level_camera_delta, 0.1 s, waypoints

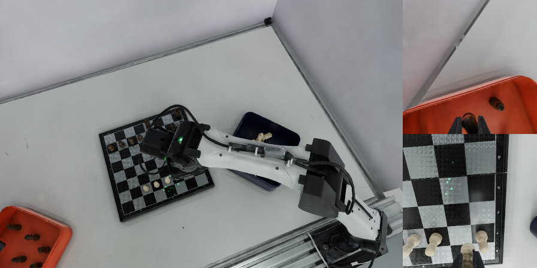R -34 699 195, -1 99 13, 96 -2 29, 10. L -528 681 -4, -44 83 34, 61 0 79, 14. Camera 771, 0 92 39, 100 0 0

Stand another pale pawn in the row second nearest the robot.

R491508492499498503490 L497520500502504501486
